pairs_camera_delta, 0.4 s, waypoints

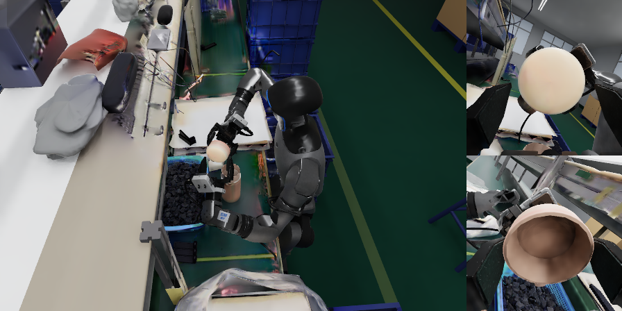R -45 -16 918, -28 67 -69, -78 -58 -25, 70. L -50 12 905, 7 -95 30, 90 -7 -44, 82. Camera 939, 0 -66 -75

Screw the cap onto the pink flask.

R: position x=+0 y=+7 z=-2 rotation rx=+0.0 ry=-0.4 rz=+0.0 grip=-40 | L: position x=+2 y=-9 z=+3 rotation rx=+0.1 ry=+0.1 rz=+0.1
